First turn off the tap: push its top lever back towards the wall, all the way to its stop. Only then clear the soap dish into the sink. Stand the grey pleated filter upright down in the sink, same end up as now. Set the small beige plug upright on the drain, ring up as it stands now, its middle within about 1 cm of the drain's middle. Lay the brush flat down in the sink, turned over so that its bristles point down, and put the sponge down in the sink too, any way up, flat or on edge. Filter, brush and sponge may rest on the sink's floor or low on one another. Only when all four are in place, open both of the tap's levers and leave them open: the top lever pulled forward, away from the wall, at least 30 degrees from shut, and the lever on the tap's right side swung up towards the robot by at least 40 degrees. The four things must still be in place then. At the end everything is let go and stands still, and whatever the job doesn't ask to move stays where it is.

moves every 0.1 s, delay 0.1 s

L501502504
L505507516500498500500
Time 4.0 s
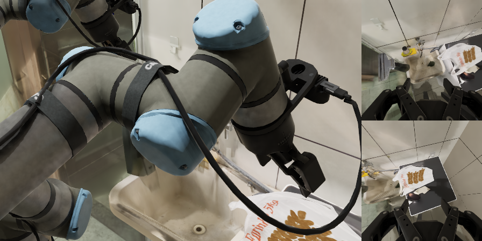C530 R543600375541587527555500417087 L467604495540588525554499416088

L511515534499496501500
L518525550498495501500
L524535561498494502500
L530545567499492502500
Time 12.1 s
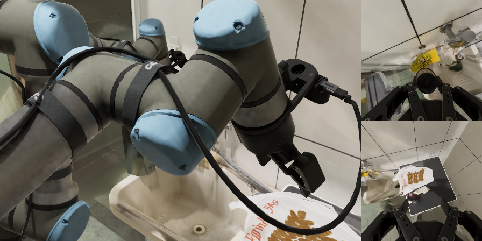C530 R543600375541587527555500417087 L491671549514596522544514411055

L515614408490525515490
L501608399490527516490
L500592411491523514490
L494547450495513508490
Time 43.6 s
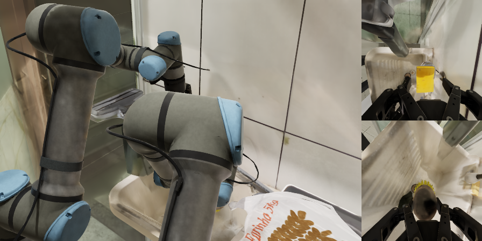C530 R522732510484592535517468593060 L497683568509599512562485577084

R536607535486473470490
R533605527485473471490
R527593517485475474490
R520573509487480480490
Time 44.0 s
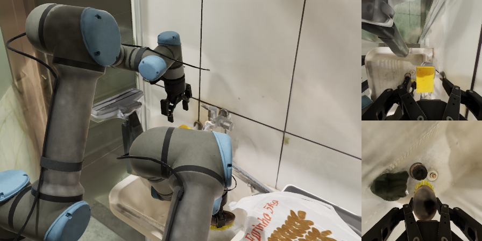C530 R535770522511598518476485596060 L497683568509599512562485577084

R512546504491487487490
R505521501496494494490
R500505500
hold
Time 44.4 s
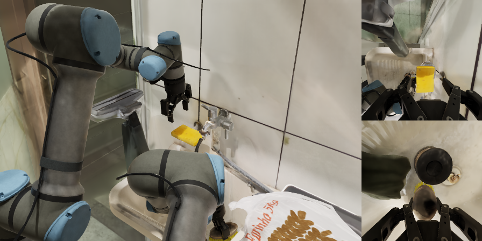C530 R539785524524596511460500592060 L497683568509599512562485577084

hold
hold
R499501499500500500514
R500500499500500500512
R500500499499500500512
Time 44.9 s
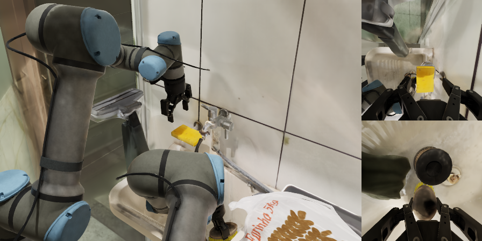C530 R539785524524596511460500592062 L497683568509599512562485577084

R500499500499500500507
R495480498502503503500
R489461496504505505500
R486449495507509510500
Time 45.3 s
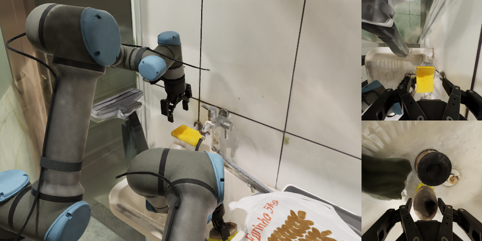C530 R537782523522597511462499592072 L497683568509599512562485577084

R487453495508512512500
R488457494510514514500
R488456494510514514500
R488455495510513514500
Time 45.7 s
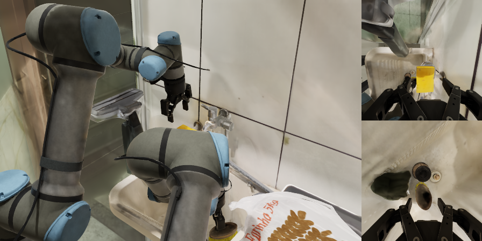C530 R532766521509598519477484596072 L497683568509599512562485577084

R487455495510514514500
R487456495510514514500
R488456494510514514500
R490455496510513514500
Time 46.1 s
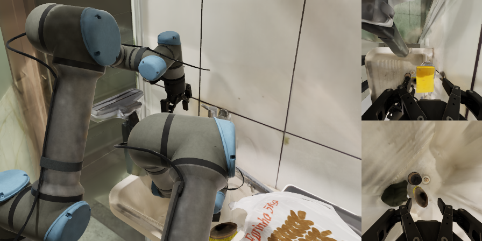C530 R528753519498596529496471596072 L497683568509599512562485577084

R492454498509514515500
R495454503509514515500
R497453505509514515500
R500452509509514514500
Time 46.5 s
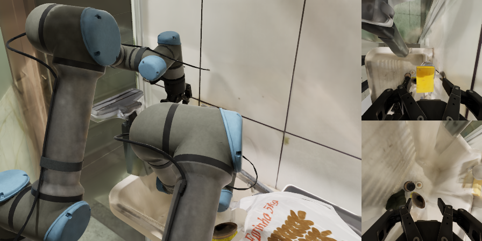C530 R524737517486590541519462590072 L497683568509599512562485577084

R502451510509514514500
R504451511509514515500
R505452511509514515500
R511453513508514515500
